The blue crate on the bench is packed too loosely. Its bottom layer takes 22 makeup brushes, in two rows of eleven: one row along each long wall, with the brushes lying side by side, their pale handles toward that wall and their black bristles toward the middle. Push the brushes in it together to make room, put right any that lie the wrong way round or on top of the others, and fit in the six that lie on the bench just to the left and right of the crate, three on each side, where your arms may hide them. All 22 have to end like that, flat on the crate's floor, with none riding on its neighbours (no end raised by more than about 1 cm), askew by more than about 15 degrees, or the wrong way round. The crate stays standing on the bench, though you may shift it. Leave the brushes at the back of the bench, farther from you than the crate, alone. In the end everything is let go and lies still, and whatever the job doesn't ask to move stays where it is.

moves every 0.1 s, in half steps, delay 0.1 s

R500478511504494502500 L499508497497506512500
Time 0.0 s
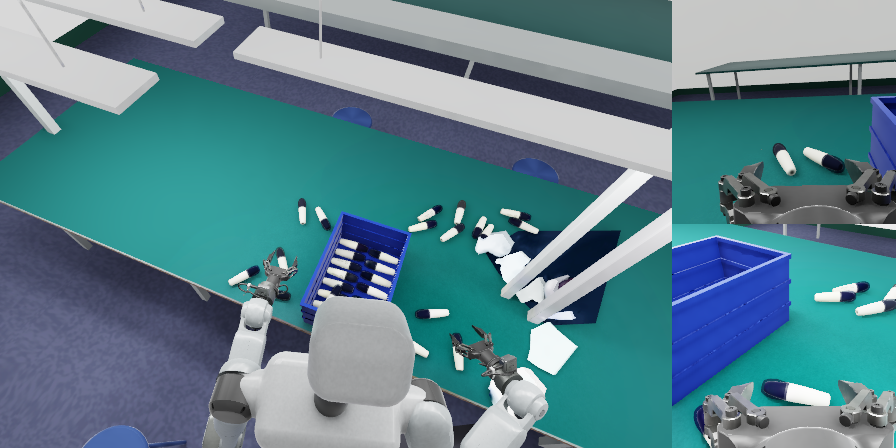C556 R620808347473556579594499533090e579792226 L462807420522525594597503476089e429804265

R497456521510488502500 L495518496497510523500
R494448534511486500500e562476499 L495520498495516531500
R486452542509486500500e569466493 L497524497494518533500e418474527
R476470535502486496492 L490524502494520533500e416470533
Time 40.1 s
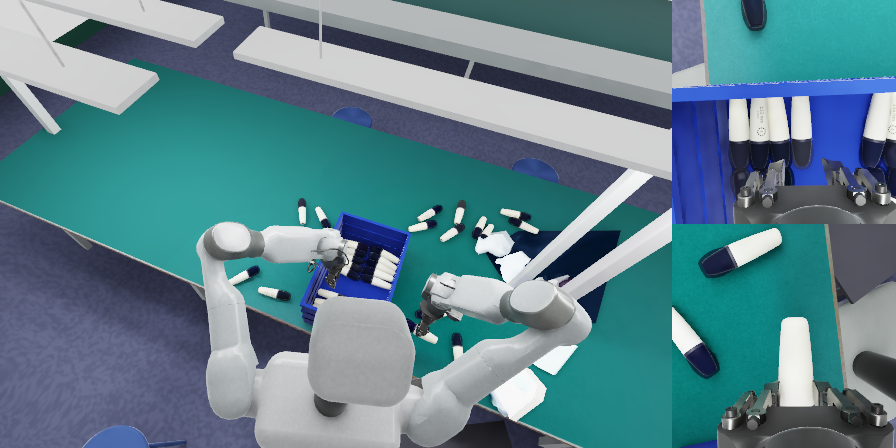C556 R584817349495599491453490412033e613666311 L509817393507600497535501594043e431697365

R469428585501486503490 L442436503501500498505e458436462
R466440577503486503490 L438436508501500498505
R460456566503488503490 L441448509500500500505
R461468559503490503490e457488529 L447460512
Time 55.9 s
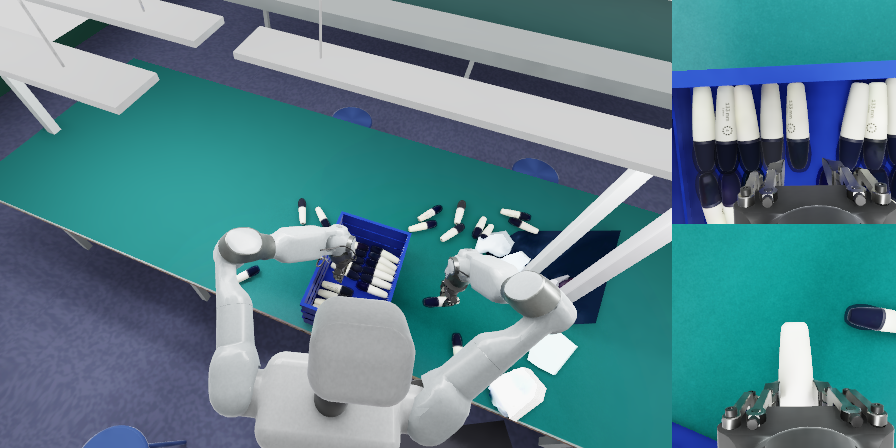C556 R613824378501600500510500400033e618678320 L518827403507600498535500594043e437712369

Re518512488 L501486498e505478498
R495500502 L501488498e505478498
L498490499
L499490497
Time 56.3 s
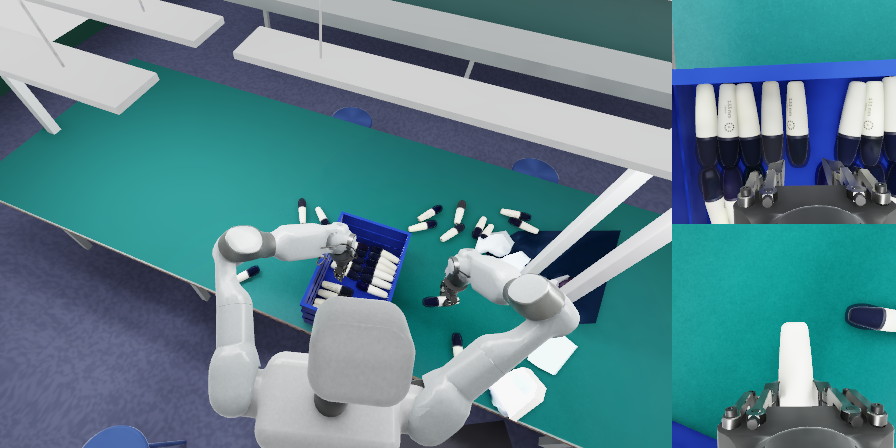C556 R613824378501600501510501400033e619679319 L518824403507600498534500594043e438709369

L499490497
L498494499
L499498497
Re510508493
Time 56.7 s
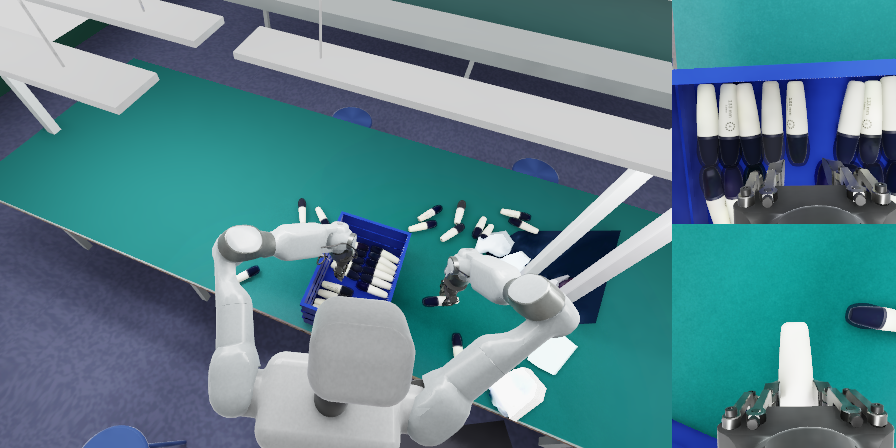C556 R612824378501600501510501401033e620680319 L518823403507600498535500594043e438708369

Re510506493
hold
hold
hold
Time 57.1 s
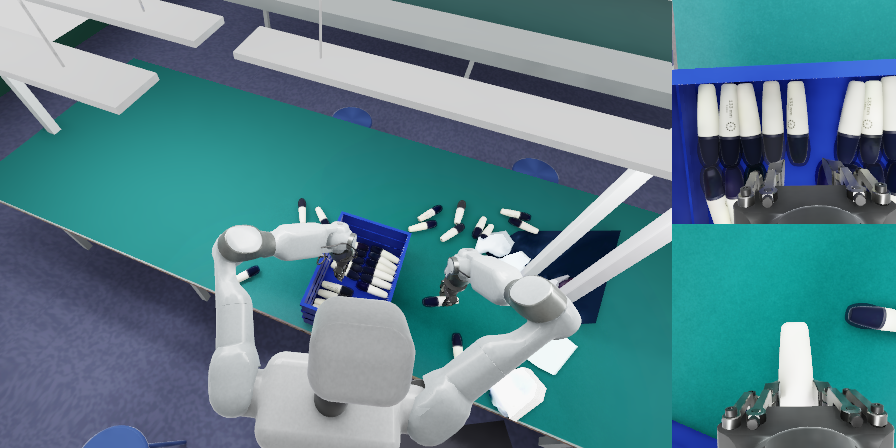C556 R612824378501600501510500401033e620680318 L518823403507600498535500594043e437708369

R478478506 L481466505499498497500
R455456513 L463434510
R432436525 L443418521500492496500
R426428529501500498490 L434420517500490496500
R431434527 L436444511499490497500e449450471
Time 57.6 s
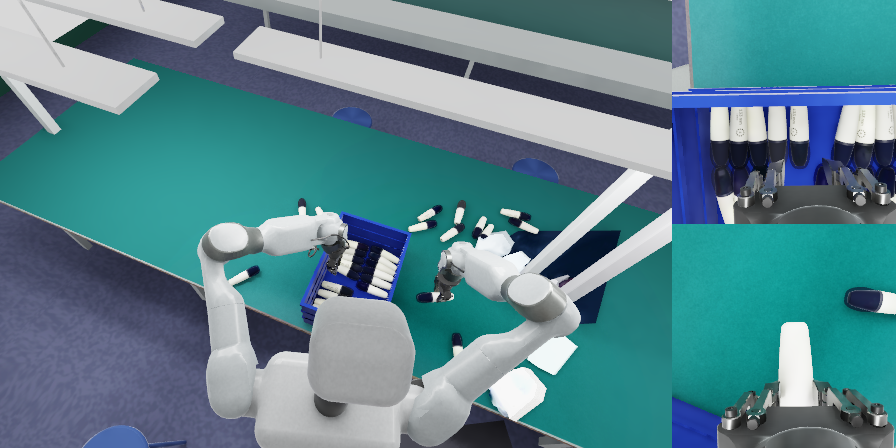C556 R604816380501600500509499400033e617676318 L509810405509600497531500595043e429701366

R439440524 L449464506e467456475
R451452518502500496490 L456482505500498500500
R448452519 L451488507500496500500
R444450517 L447492507500494500500
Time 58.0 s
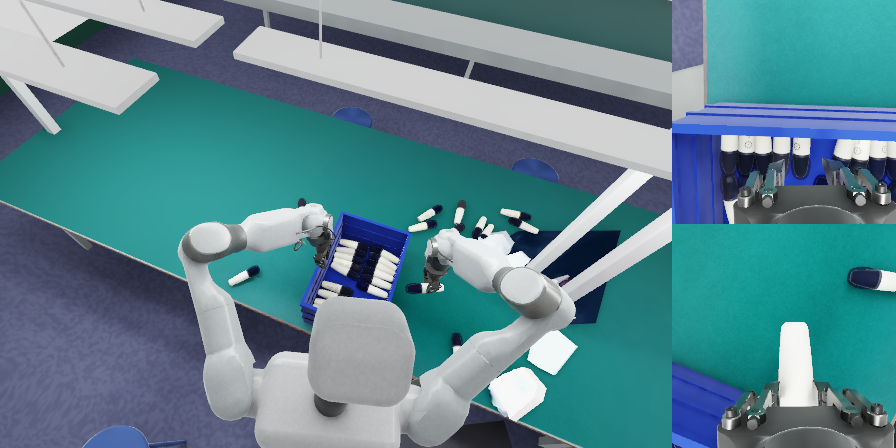C556 R592805383502600500508499400033e612670319 L499803406510599497527500596043e421694361

R453458517502500501490 L454494506
R453468517 L448506508499496502506e480486485
R449474517503500499490 L441516511497494501506e480490487
R439480519 L430528515499488502506
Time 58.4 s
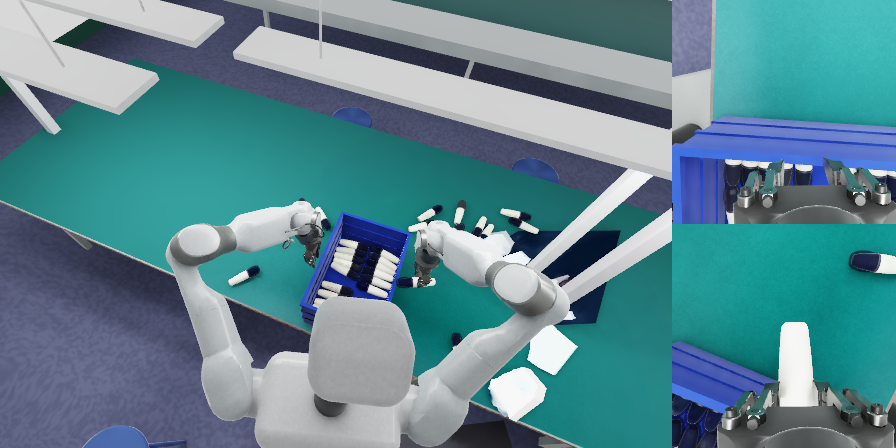C556 R583798386502600500507500400033e607667320 L490803407510599496524501597046e415693358

R437488518501500498490e457488527 L434534515499486502500
R437504518e453494536 L438538512499488502500
R440512522502500496490 L436540511499486502500
R441518520501502494490 L434538510499484502500
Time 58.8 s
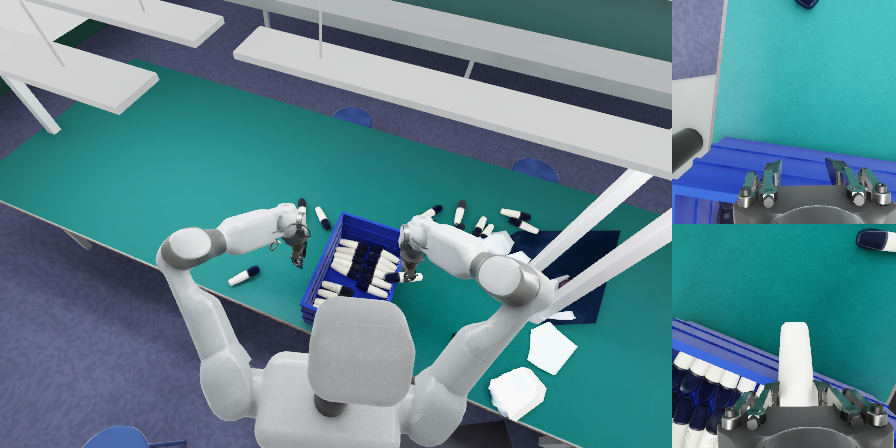C556 R571797390503600501506501400033e599665326 L477809410510599496516502599050e410695356

R437518518 L435538509497486501500
R437514520499502497490 L435538509499486502500
R437512518 L434538510498484504500e484510493
R437512520503502499490 L435538509498484504506e485510494
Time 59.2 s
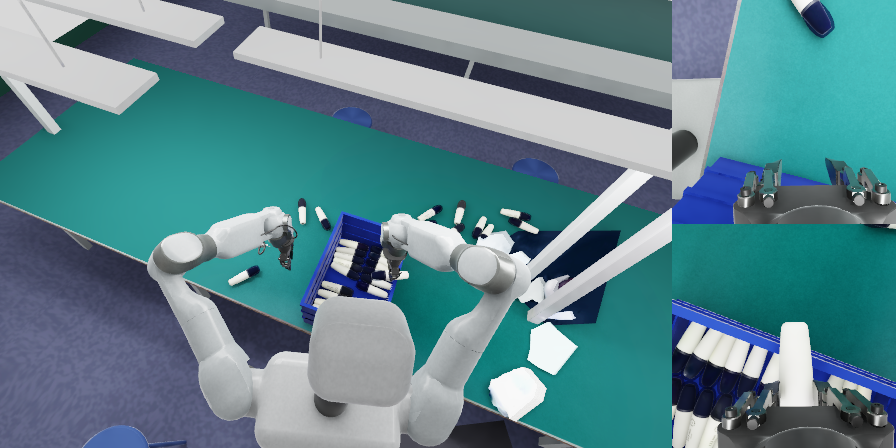C556 R559800393506600500504500400033e591667333 L465816412509600496505503600050e404698353

R435514517 L433536512501484503506
R439522515502502501490 L432538510499484502505
R443530514502504501490 L435538509499484502500
R457544507499506502490 L435538509501484503500
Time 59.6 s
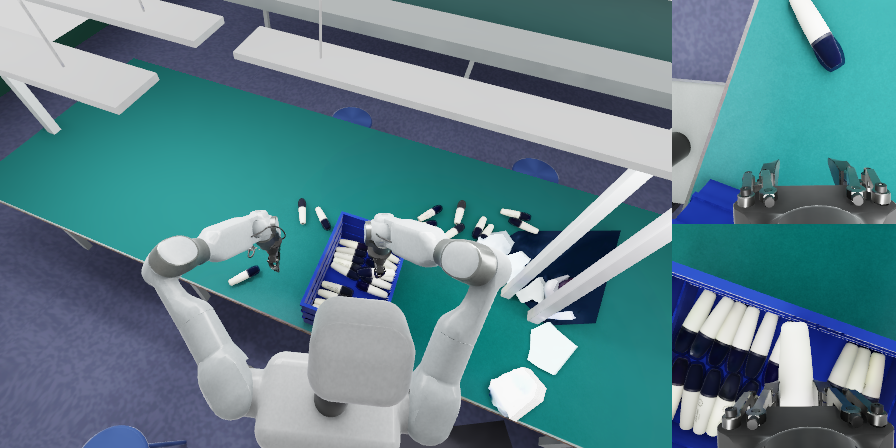C556 R547804397506600502501502400033e584670339 L452823413508600497494504600055e400701352

R465554504497506501490 L435538509500482504500
R481562498497508501490 L434540506498480504500
R488566497499508502490 L435540509500480504500
R497566492498512504490 L431540509500478504500
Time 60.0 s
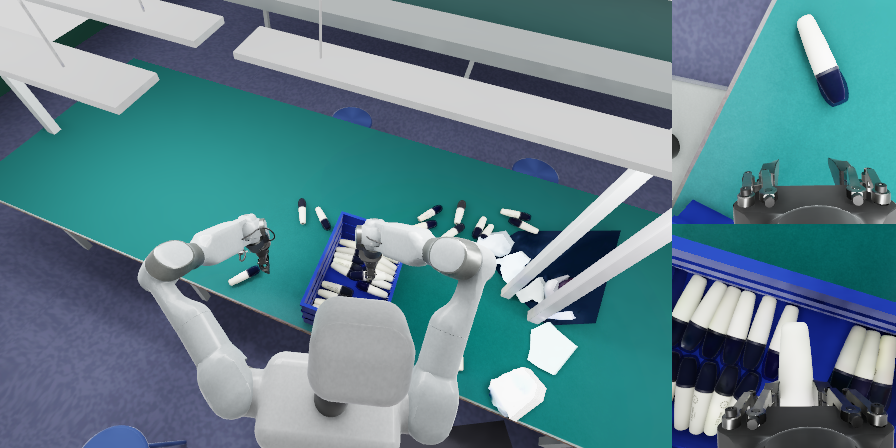C556 R541814397505600501496502400033e581677345 L440830415506600497482504598056e397705350

R500566491498516504490 L433538508500478504500
R504566491499518502490e500538520 L431536507500476504500
R504566491498520504490e496536518 L432536505500474504500e495514498
R508560491499520502490 L436534507502476505500e498510499
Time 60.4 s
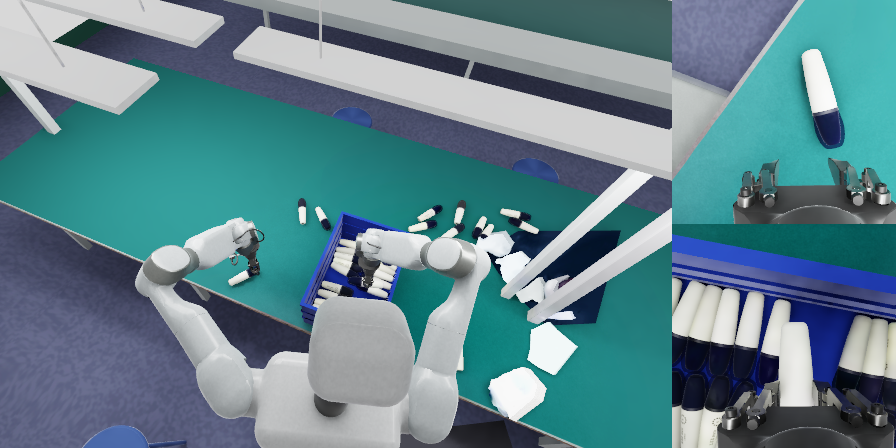C556 R541827396503600501485501401033e582686350 L428837416505600498466503594056e394710349

R510552491499518502490 L443530505502482505500
R506540492499514502490 L457524503501486503500
R502522496499508502490e490508507 L471514502499490502500
R501518498499506502490e484502506 L477510503501494503500
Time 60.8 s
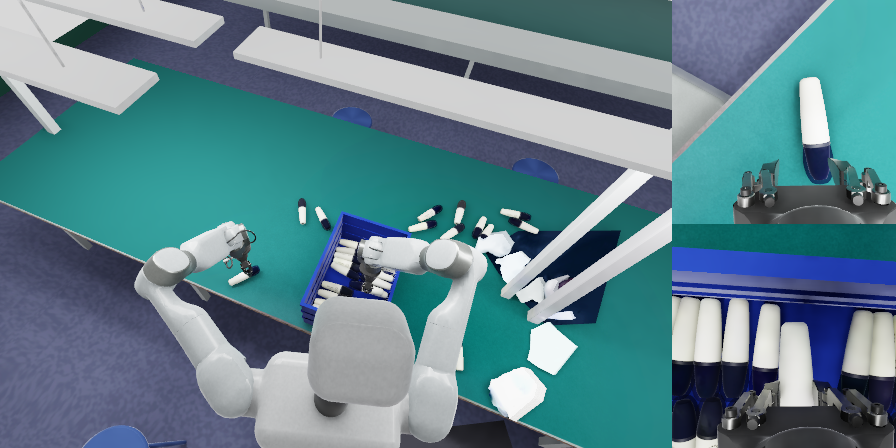C556 R542837394501600500474500403033e583692352 L418842417502600499455502589056e393712348

R505518502501506498490 L477510503501494503500
R504518502501508498490 L478512501499494502500e507498505
R503516497500506500490 L479510502e508496506
R501512498499506502490 L481508505501498503500
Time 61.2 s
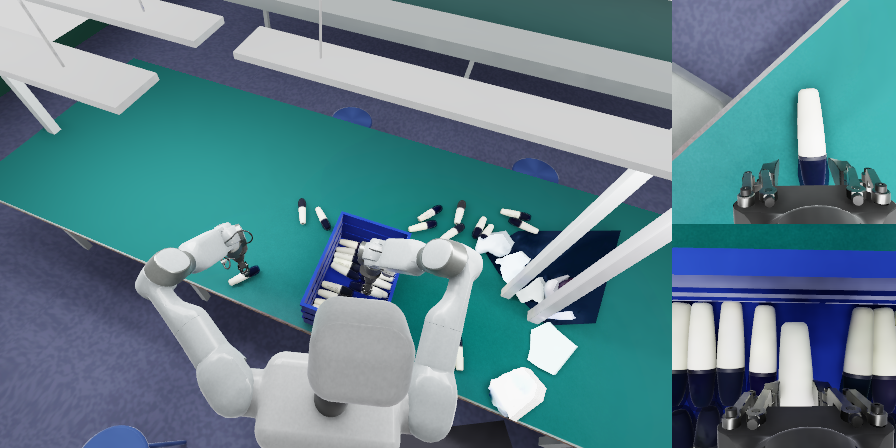C556 R543840394502600500469500405033e581693353 L415844417502600499452502587056e394713349

R500510500 L483506504
R502510501502504501490e490498502 L486508502502496501500
R502508501502504501490e488496503 L486508502
R504508500500504500490 L485508500e507496505
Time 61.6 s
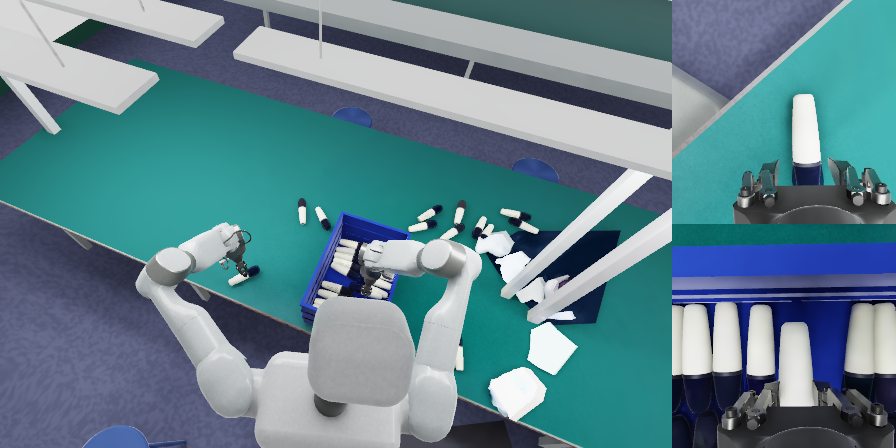C556 R543842394500600500466500406033e581694354 L413845418501600500450501587056e394712349

R502504501 L488504501502498501500e508492506
L490502502
L497500503
hold
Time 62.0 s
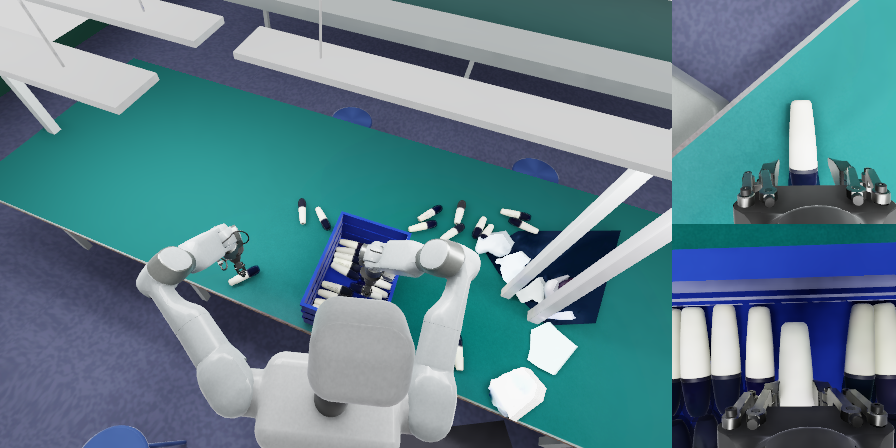C556 R543843394500600500465500406033e581694354 L411846418501600500449500586056e395712350

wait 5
R505506498 L499524502499500502500
R512510497 L499546502
R522524494 L500558500
R527534492 L497554501
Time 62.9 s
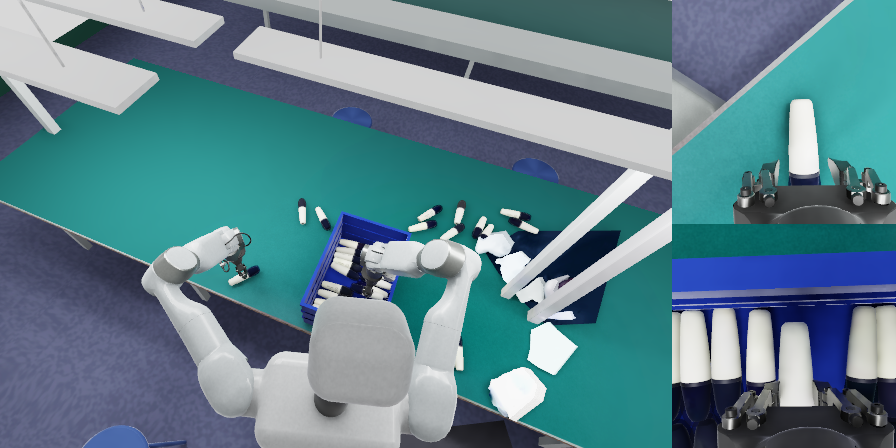C556 R544845394500600500465500406033e581695354 L411852418500600500449500586056e397715352

R523546493 L498542504
R512554497 L497530501
R505550498 L498514504499500502465
R502540496 L499504502499500502465
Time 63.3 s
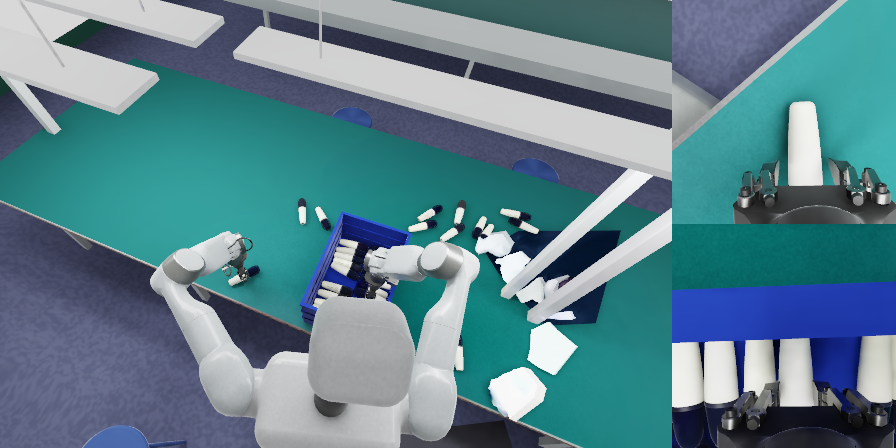C556 R548853393500600500464500407033e583701355 L411860418500600500449500586051e399721354

R500522500501500498514 L501500503500500500474
R499508502501500498511 L500498500500500500488
R499500502500500500508 L499484502500500500488
R499496502 L497468501500500500488
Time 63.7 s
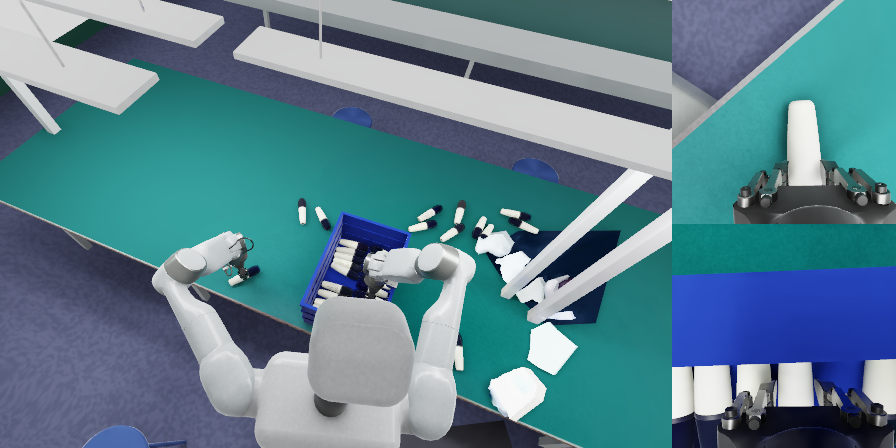C556 R548857392500600500464500407042e582704356 L411859418499600500449500586033e399720354

R499484502 L499446502
R499472502 L501432498
R499468502 L503434499
R492440503 L503420499
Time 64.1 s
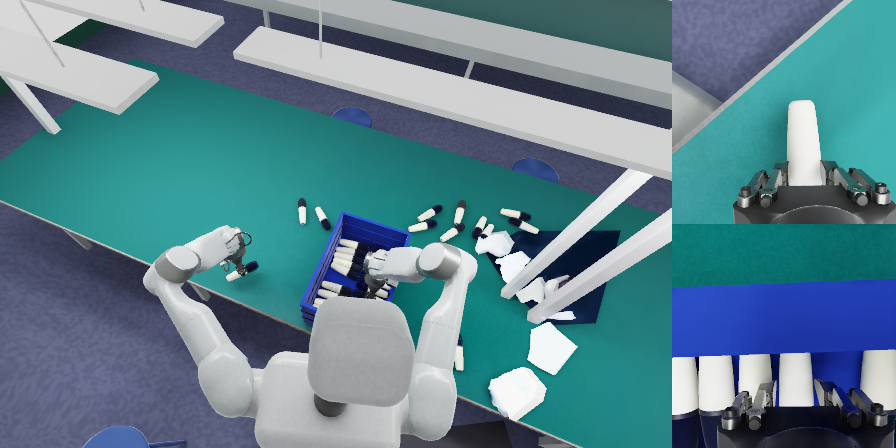C556 R548854392500600500464500407043e582701355 L411849419499600500449500586033e397713351

R485412504 L502402496
R480392515 L501390503e492422473
R481390513 L502396501e500424476
R484416511 L501440498
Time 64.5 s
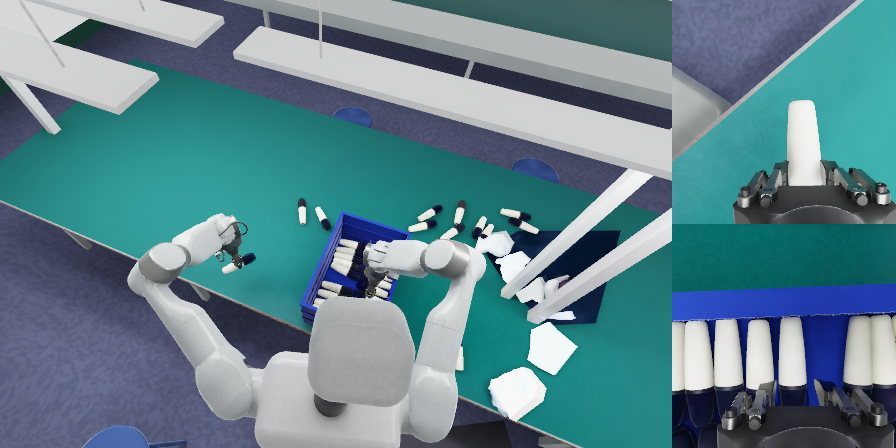C556 R546839393501600499464500407043e583691352 L411830419499600500449500586033e394702347

R488444508e481454483 L503482499
R492464503e478466490 L501504492
R497470503 L500502496
R497476503 Le513488506
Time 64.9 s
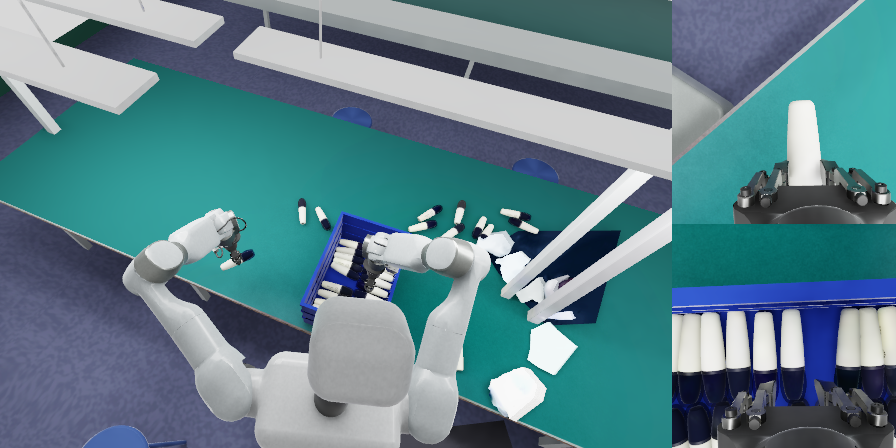C556 R544828394500600500464500407043e581682348 L411825419499600500449500586033e395697345

R498482499 Le515486506
R498486499
R496486498
R496486500e486486496
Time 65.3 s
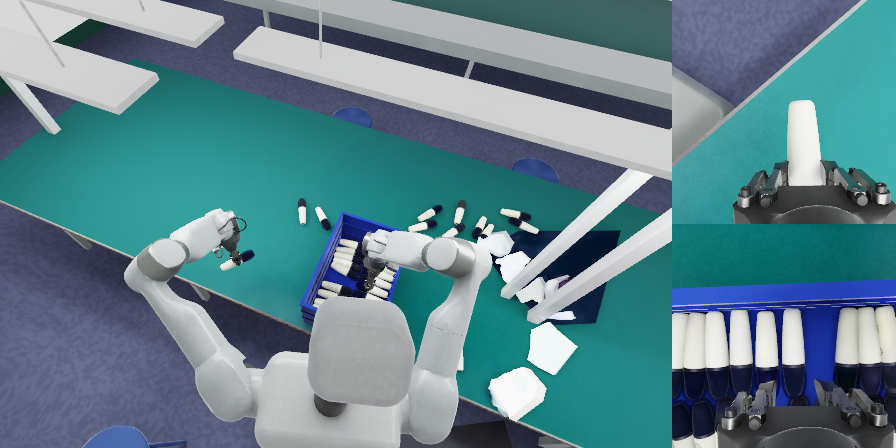C556 R544825394500600500464500407043e580680347 L411825418499600500450500586033e396696346

R496486500e485486495
R499488502 Le516486507
R500492500 Le516486507
R498496499
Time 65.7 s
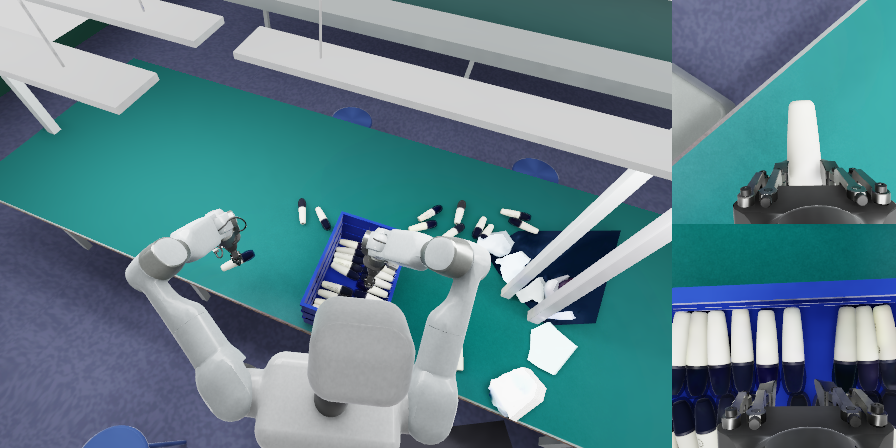C556 R543823395500600500464500407043e579678347 L411825418500600500449500586033e397695347

hold
hold
hold
hold
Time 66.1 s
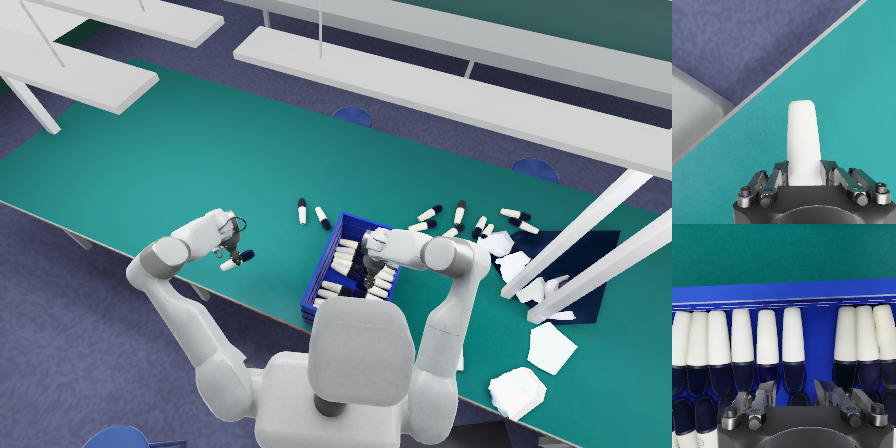C556 R543823395500600500464500407043e579678346 L411825418499600500449500586033e398694347

hold
hold
hold
R511474494502498501500 L528474497497510501490
R524448491503496503500 L553448493496522505490
